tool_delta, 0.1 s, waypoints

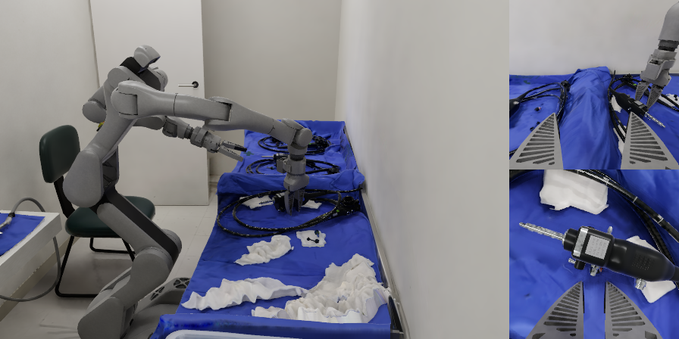R 158 809 1739, -1 99 15, 77 -9 63, 36. L -52 653 1984, 93 36 -10, -11 0 -99, 119. Camera 835, 0 34 94, 100 0 0

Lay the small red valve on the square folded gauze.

R509505506499501500501
